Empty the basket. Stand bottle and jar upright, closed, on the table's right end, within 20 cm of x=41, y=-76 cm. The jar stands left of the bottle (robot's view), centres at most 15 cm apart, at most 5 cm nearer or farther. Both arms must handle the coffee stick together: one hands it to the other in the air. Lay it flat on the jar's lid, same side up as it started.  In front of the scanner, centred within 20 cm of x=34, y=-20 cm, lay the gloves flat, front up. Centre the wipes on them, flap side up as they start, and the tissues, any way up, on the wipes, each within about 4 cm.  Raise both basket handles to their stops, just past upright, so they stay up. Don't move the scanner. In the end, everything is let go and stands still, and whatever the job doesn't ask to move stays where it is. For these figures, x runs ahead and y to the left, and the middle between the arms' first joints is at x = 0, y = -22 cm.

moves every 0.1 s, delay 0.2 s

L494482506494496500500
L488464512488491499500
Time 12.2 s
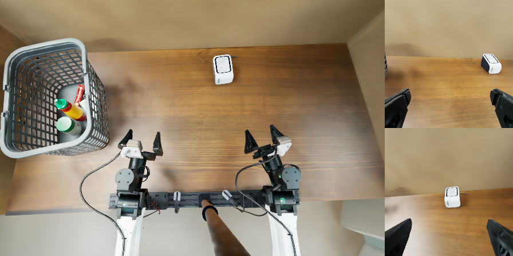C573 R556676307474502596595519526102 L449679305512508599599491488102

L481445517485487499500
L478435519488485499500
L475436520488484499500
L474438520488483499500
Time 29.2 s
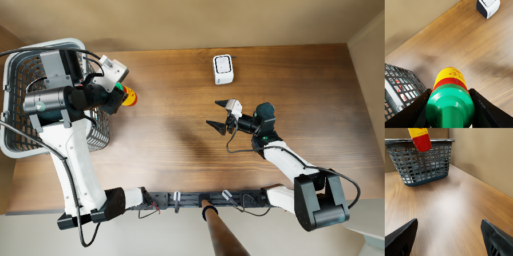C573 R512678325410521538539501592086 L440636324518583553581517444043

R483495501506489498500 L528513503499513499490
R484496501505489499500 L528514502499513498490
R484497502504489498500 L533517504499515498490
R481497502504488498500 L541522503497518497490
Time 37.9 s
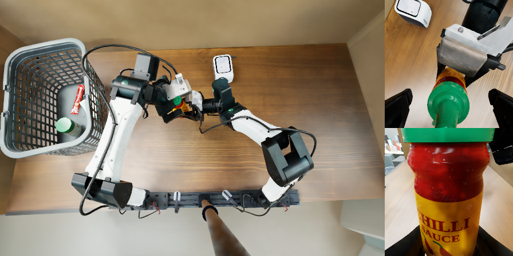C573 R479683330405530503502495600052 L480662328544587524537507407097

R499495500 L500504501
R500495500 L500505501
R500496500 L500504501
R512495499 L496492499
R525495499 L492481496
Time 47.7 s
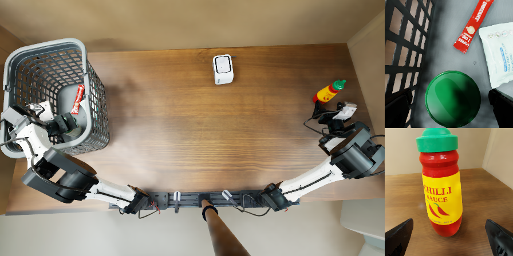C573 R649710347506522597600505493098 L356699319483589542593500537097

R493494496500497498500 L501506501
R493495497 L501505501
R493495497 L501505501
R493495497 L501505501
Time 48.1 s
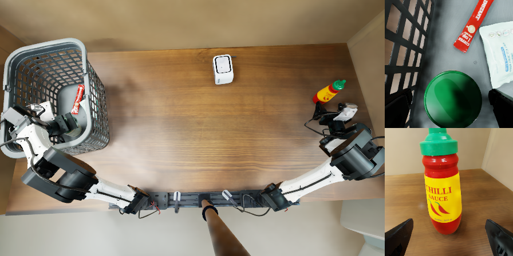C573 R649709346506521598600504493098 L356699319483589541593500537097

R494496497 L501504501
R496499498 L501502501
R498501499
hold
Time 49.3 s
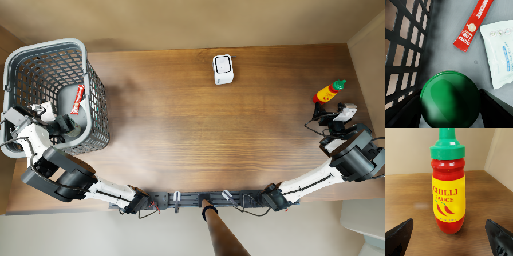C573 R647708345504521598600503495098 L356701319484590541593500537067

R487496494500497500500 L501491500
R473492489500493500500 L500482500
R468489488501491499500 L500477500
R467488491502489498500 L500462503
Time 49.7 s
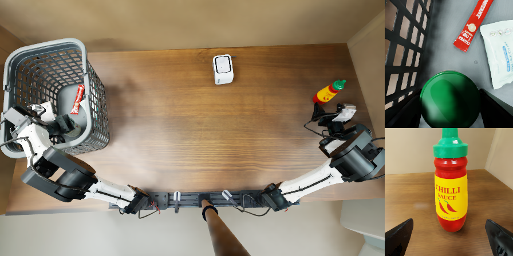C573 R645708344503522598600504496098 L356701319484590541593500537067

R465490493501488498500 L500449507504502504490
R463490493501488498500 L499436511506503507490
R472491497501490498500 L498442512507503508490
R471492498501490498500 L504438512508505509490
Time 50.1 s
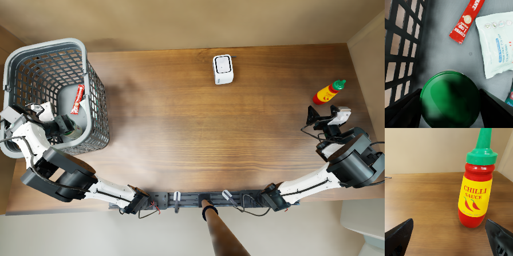C573 R634704339493521597600504507098 L359696317489593536593496538067

R466493499501489499500 L509433509509507509490
R458492500501487499500 L512425509510508510490
R467493503501489498500 L508432511510508510490
R466493503501489498500 L511433511511509510490
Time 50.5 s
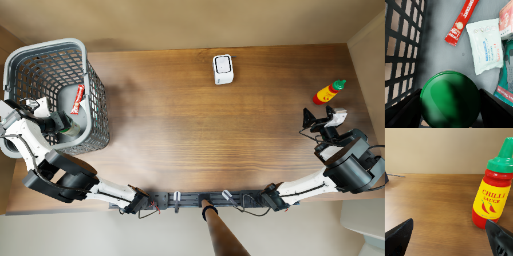C573 R627701337486521597599503514098 L361688317490593536593496536067

R464493502500488499500 L516434510511510509490
R457492502500486499500 L521430509511511509490
R467492503502489498500 L516435509512510509490
R467493502502489498500 L517434509512510510490
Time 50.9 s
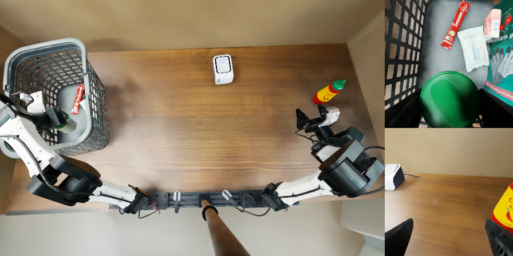C573 R617699337477522595597503523098 L364677318489591539595498531067

R464495501501489499500 L520434507512511509490
R458492502501487499500 L525430507512512509490
R468494502501489499500 L520437507512510509490
R468494502501489499500 L521436506513510510490
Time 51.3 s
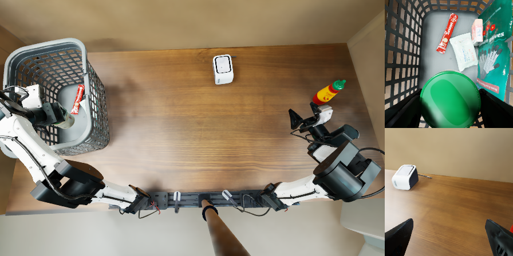C573 R606695337466521592594501534098 L369665319490590543597500524067

R465495501500489499500 L525436505512511509490
R458492501500487499500 L529432504512513509490
R468494501501490498500 L524439505512511509490
R469494501502489498500 L525441504513511509490
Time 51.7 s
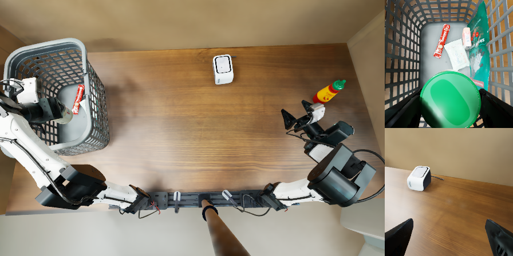C573 R596693337457521588590502544098 L374653320490587548599502517067

R465496500500489499500 L530442503512512508490
R458494500500487500500 L535437503513513509490
R468494501501490499500 L529445503513511509490
R469495500501490499500 L534454503511511508490
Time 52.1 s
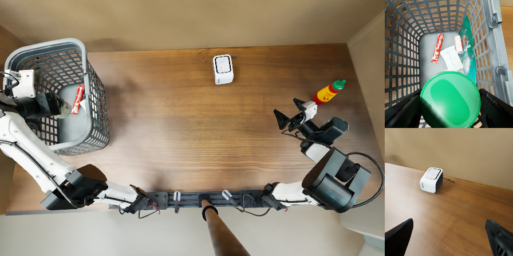C573 R588690337450522584586500551098 L379644321490585552599505511067

R465496500500489500500 L542457501510512507490
R458494500500487500500 L549453501511514507490
R469496500500490500500 L538456498511511507490
R470496499500490500500 L540462498510511507490
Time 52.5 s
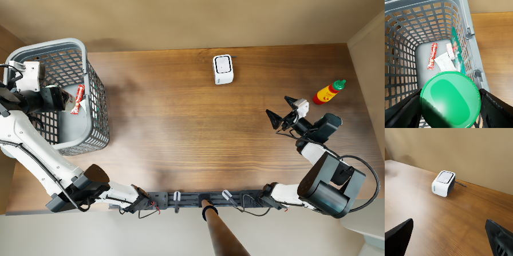C573 R578687337442521579580499559098 L388638323493583556600507502067

R467495500500489500500 L545470499508513505490
R460492500500487499500 L553475500506514504490
R470493501501490499500 L540480496505510504490
R472490503503491498500 L539487495503510503490
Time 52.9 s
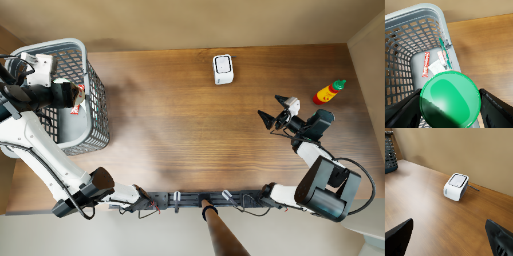C573 R568686336434522572574500567098 L399632326496580560599511491067

R469488504502490499500 L540492495501510502490
R463487504502488499500 L546494497501513502490
R473488506502492499500 L535492495502509502490
R474487506502492498500 L534493494502509501490
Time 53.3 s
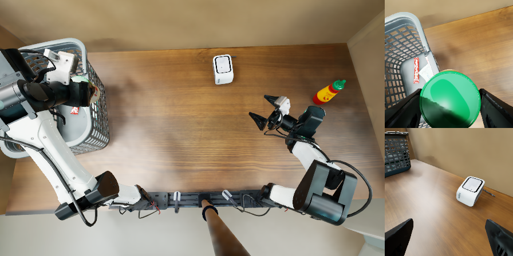C573 R558684334427522564566500575098 L412633327503581559597511479067

R470487506502491499500 L537495494502510501490
R464484507503489498500 L544497497502512501490
R474488507502493498500 L533493496503509501490
R474488507502493498500 L531494496503508500490
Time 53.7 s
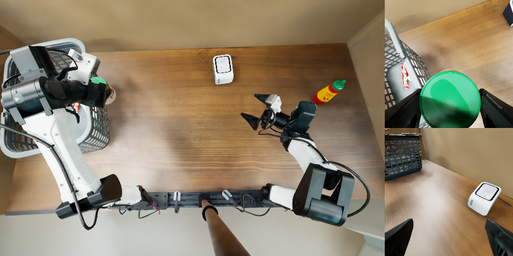C573 R547682334419523555556500583098 L425637329512584553593509465067

R471487507502492498500 L534496496503509500490
R464485507503490499500 L542500497502512500490
R473488507503493499500 L532495495503509500490
R473490507502493499500 L530495496503508500490
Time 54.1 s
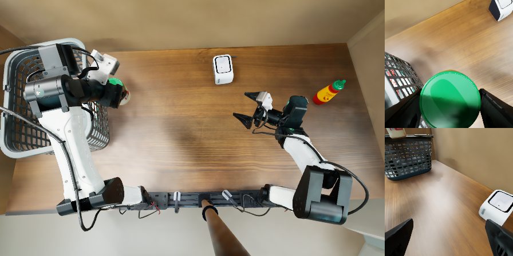C573 R539679334415523548549500587098 L434641330517585549590508456067

R470490508501492499500 L533496497504509500490
R463489508500490499500 L541500497503512499490
R472494508499493499500 L530496495503509499490
R472496507499493499500 L529495496503509498490
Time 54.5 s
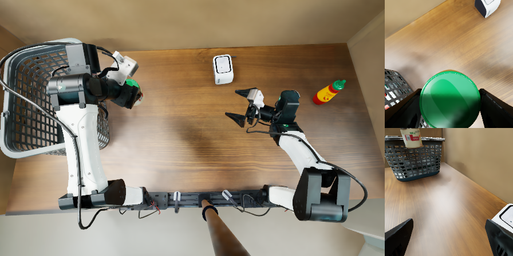C573 R528674333410522539539497592098 L447646332523587544583506445067

R468495507499492499500 L533498498504510498490
R462494507500490499500 L541503499502512498490
R471496508500493499500 L531500497502509498490
R471497507500493499500 L531500499502509498490
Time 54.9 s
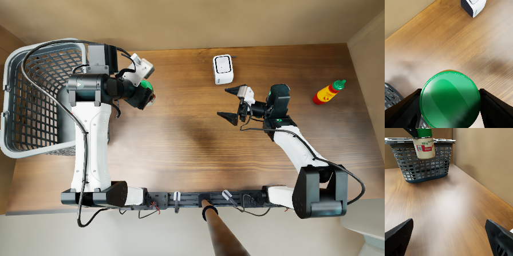C573 R519672333407523530530497595098 L457650332528587540577505436067

R467496507499492498500 L534505502501510497490
R463494506500491498500 L540509502500512497490
R470496507501493499500 L531508501499510497490
R474497507501494499500 L528505500500509497490
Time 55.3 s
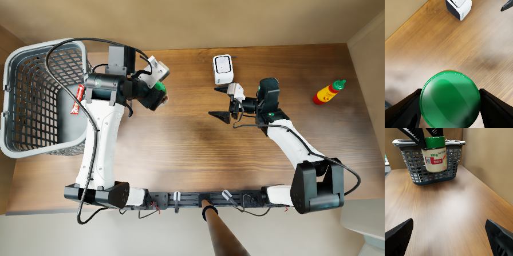C573 R510669333405524521521498598098 L467653333532587538570505429067

R476500507500494499500 L526501500501508497490
R476499506500494499500 L526500499501508496490
R478499506501495499500 L523500499500508496490
R481500505501496499500 L519499499501507496490
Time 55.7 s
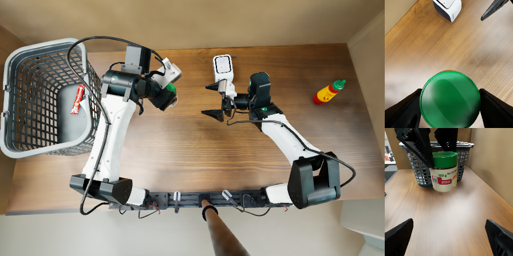C573 R505668333404524516515497599098 L473656334534588534565504424067

R483501505500496499500 L518497499501506497490
R484502505500496499500 L517495498502506497490
R484502506500497499500 L516496498501506497490
R484502505501497499500 L515495499502506497490
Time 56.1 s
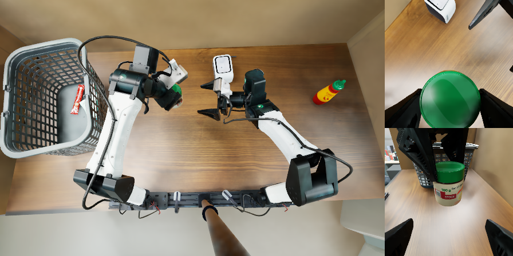C573 R501666333404524512512497599098 L477658335536588531562503422067

R484502505500496499500 L515495500502506496490
R487503505 L513493499502505496490
R489503505 L511492498502505496490
R490504504 L509491498502504497490
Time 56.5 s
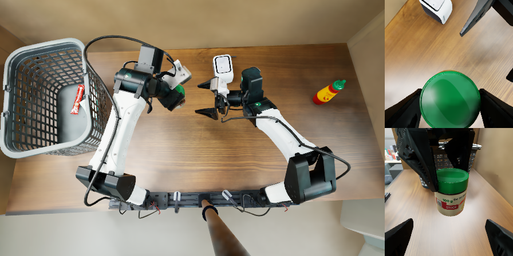C573 R499666333404525510509497600098 L480660335537588530560502420067

R490503504 L509491498502504497490
R491504505 L508491498502504497490
R491504505 L508490498503504497490
R493504503 L507490499503504497490
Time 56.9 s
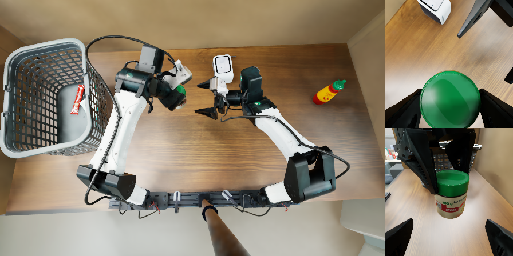C573 R498666333404525509509497600098 L480660335537588529560502420067

R496502501 L505491499503503498490
R498500501 L502491500503502498490
L501492501
L500492501
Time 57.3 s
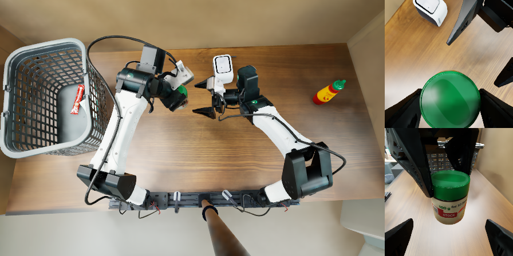C573 R496667334404525508507497600098 L482660334540587528557500418067

L499493501
L499495500
L499496500
L499497499
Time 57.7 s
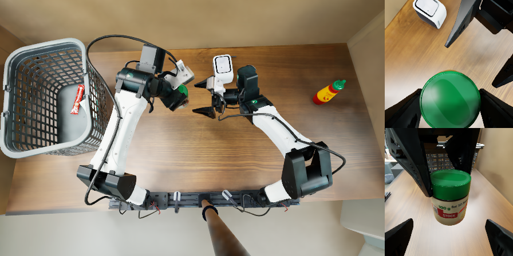C573 R496667334404525508507497600098 L482659335541587529557501418067

L499497499
L499497499
L499497499
L499498500
hold
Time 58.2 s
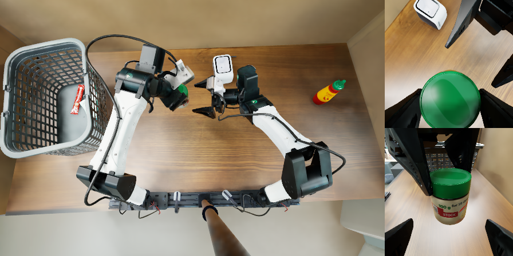C573 R496667334404525508507497600098 L482658335541586530557502418067

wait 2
R487502502
R476505503
R471506503
R483506503497502500500
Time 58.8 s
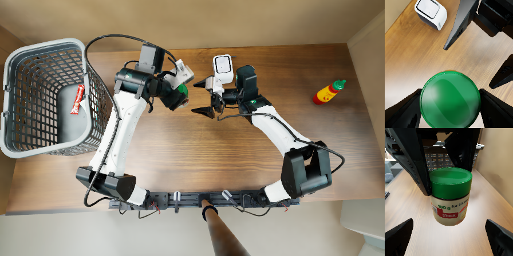C573 R494667334403525507506495600098 L482658335541586530557502418067

R487503505497503500500
R488502505497503500500
R487503504497502500500
R488503503497502500500
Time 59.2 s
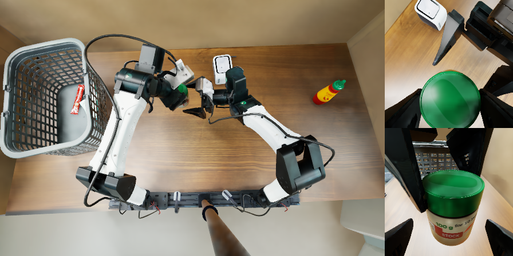C573 R486669335403525507506494600098 L482658335541586530557502418067

R491502504498502500500
R492501504
R492500503
R492500503
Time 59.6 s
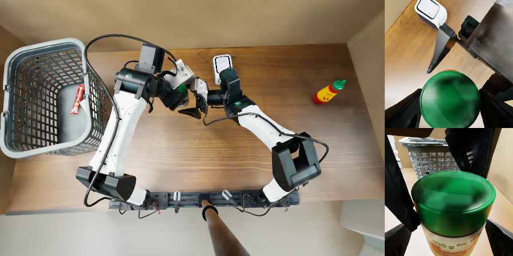C573 R482670335404526507506495600098 L482658335541586530557502418067

R493500503
R496500503
R499500503
R500499502
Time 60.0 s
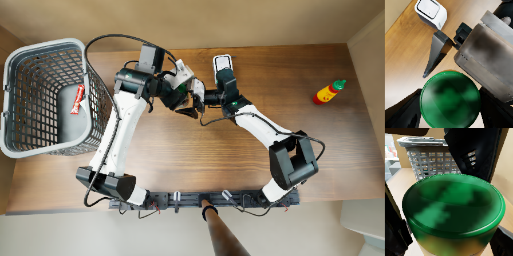C573 R480671335404526507506495600098 L482658335541586530557502418067

R500499502
R500498502
R500499501
R500499501499501501460
R500500501499501500460
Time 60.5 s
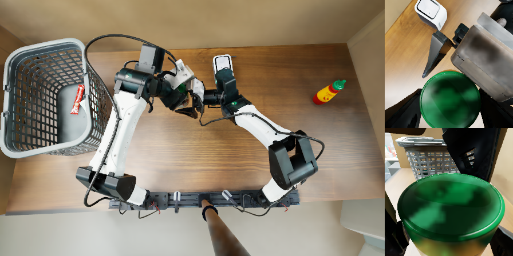C573 R479671336404526508507495600098 L482658335541586530557502418067

R500501500498500500460
R500502500499501500460
R501502500499501500460
R501502500499501500460
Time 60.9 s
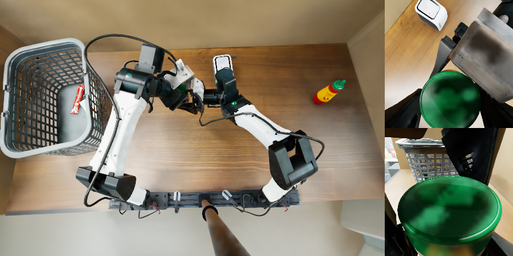C573 R479670336403525508507495600068 L482658335541586530557502418067

R501502500
R501502500
R501502500
R501502499
R501502499 L500502499
R501502499
R501502499
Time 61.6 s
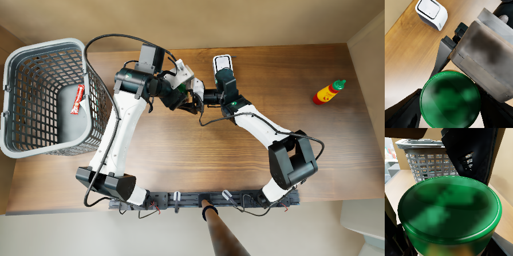C573 R479670336403524508507496600068 L482658335541586531557502418067

R501502499
R501502499
R501502499
R501502499
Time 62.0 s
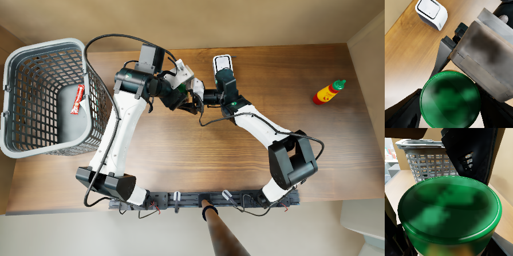C573 R479670336403524508507496600068 L482658335541586530557502418067

hold
L500501499499500500516
L500501500500500500516
L500500500500500500514
R499493501
R499492500503498501490
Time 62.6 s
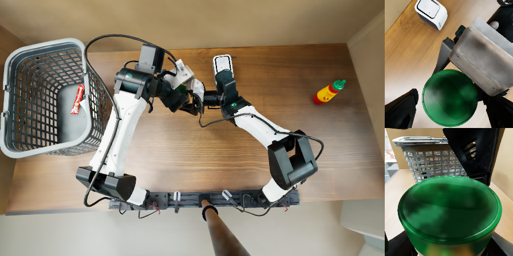C573 R480673336404526509510499600068 L482658335541586530557502418082

R499492500503498501490
R498491500503498501490
R498491501503498501490
R511491500503498501490 L497490497
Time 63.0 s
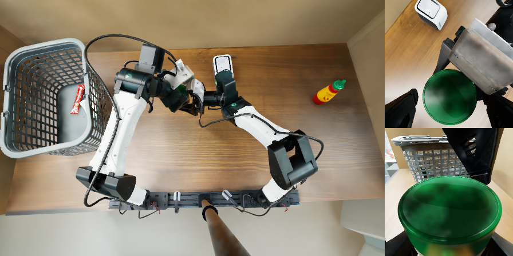C573 R480673336404527509510500600068 L482658335541586530557502418082

R524492498503498501490 L493480494
R536497498502501502490 L484471494502498500500
R545498498502505503490 L475470497504495499500
R546501496501506503490 L466473497503493499500
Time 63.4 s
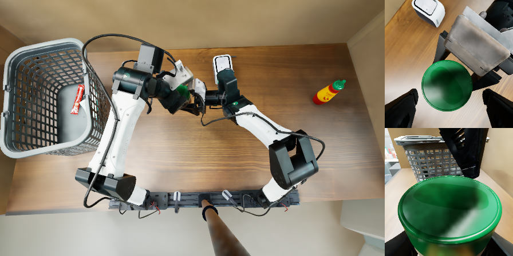C573 R483673336404527508508500600068 L481655332540587528557500418082

R533501494500504502490 L473476497504495500500
R533504496500505502490 L472478497505495499500
R536507497500507502490 L467483495505494500500
R543510499498510502490 L459485494504492500500
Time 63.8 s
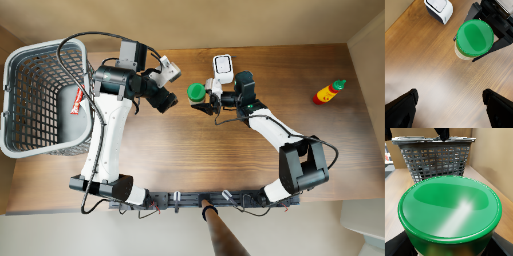C573 R497674337404524516516499599068 L472648330538587531564500423082

R533507499498508502490 L469489494503494500500
R532508499498509502490 L470494494502494500500
R534509499498510502490 L467498494501493500500
R541513500496512502490 L459500492501491500500
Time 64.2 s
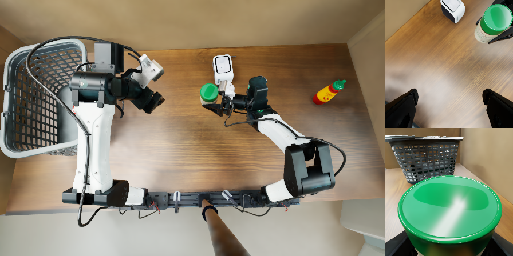C573 R508677339406523526526498597068 L460644329536585539571502430082

R532510499497510502490 L469500493500494500500
R532510500497510502490 L470500493500494500500
R535511500497511502490 L467501493500494500500
R542514502497513502490 L460500492501491500500
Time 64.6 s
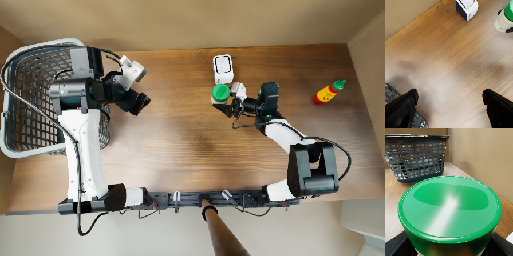C573 R519681341409522535536499593068 L450643327532584543578503437082

R531511500497510502490 L470501492501494500500
R530512500497510502490 L471500492501494500500
R534515501497512502490 L467501493500494500500
R541521502496514502490 L460502492500492500500
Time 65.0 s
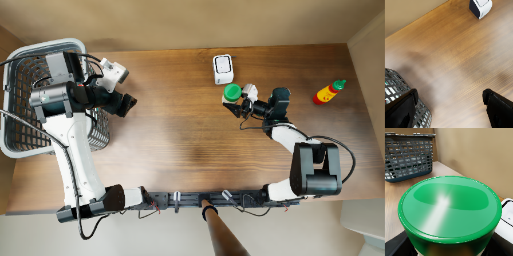C573 R530683343414521546547499588068 L438642325527584547584503446082

R532521501495511502490 L471501495501494500500
R532524501494512502490 L471501495501494500500
R535525502494513502490 L467501495501493499500
R542527504494515502490 L459501494501491500500
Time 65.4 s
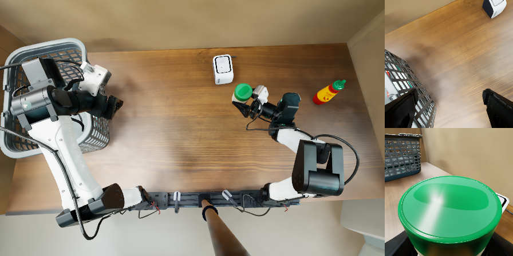C573 R541685345420519556557498582068 L427642323523583550589503455082

R533525503493513501490 L470501496500494500500
R532525502494513502490 L470502497500495499500
R535524502495514502490 L465502499501494499500
R543528503494516502490 L457503498501491499500
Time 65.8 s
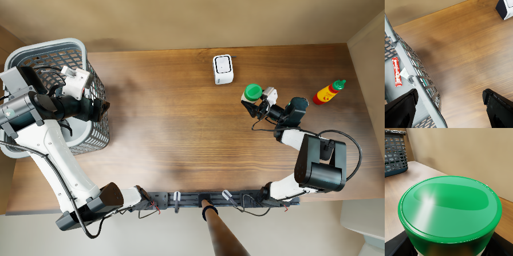C573 R552690347427519565566498575068 L416642320517583554594503465082

R534525501493514502490 L467503500500494500500
R533524502495514502490 L467503500500494500500
R535524502496514502490 L463504499500493499500
R543528503494516503490 L456506497500491498500
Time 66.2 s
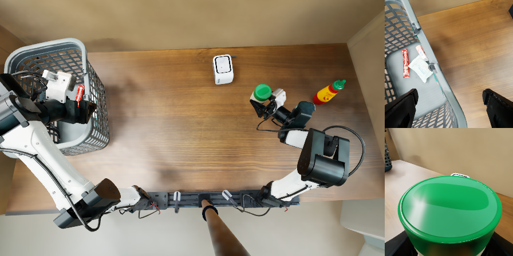C573 R563694350436519574575499566068 L405642318512582556597502475082

R534524501494514503490 L466507498499494499500
R534520503496514502490 L469512498497494498500
R537519504497514502490 L468516497496494497500
R545523506497517503490 L462522495495492496500
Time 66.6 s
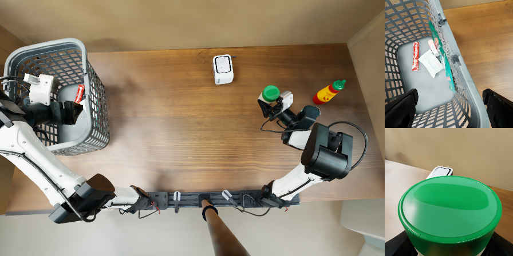C573 R575700351446520582583500555068 L393644317508582556599501486082

R537518506497514502490 L470520496495494497500
R537516506497514502490 L478525496493495496500
R540515507498515502490 L483530496491495496500
R547519507498517502490 L482540494487493494500
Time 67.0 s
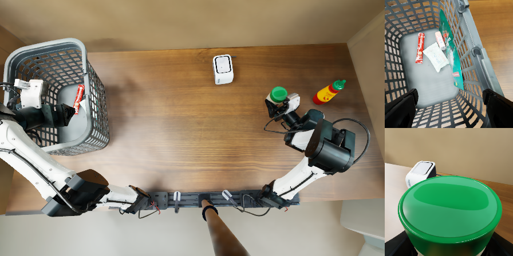C573 R585705353456521587589501545068 L386649315507584553600496493082

R537517505498515502490 L484539494488493494500
R537517505498515502490 L488543494487493494500
R540517506499515502490 L492544493486493493500
R546518506498517502490 L495547493485493493500
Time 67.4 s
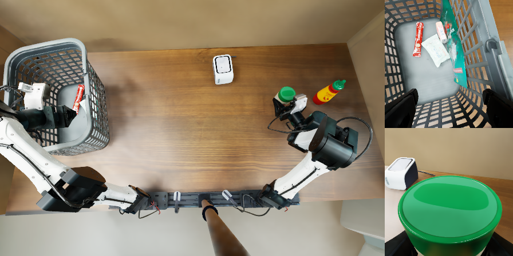C573 R596709355467521592594501534068 L383656314509588547600491497082

R539517503498515502490 L495541495486494494500
R533513503499513502490 L500537495487495494500
R529512503499512502490 L504533497488495495500
R527512502499511502490 L507531499489496495500
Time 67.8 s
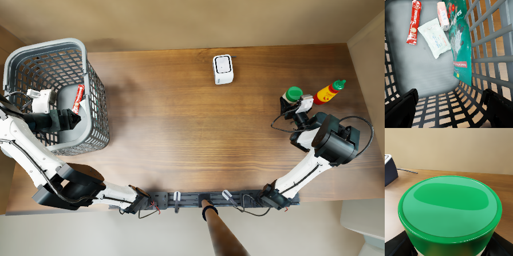C573 R607713357478521595598501522068 L382666312512592538599485504082

R525511500499510502490 L507527499490497496500
R522510500499509501490 L505524499491497497500
R519509499499508501490 L503522499492497497500
R517507499499508501490 L503521499492497497500
